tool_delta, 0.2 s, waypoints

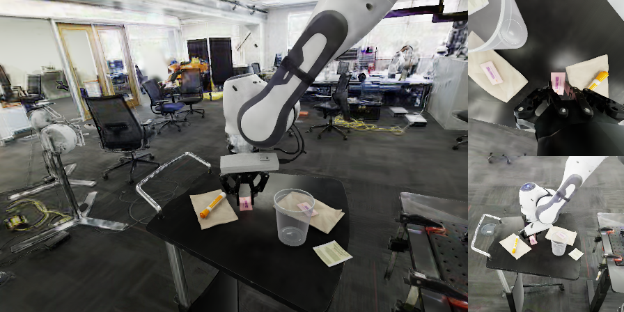R 12 408 581, 1 100 0, -100 1 -3, 33. Camera 443, -2 42 91, 100 5 0

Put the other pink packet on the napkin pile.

R502495494500500499467
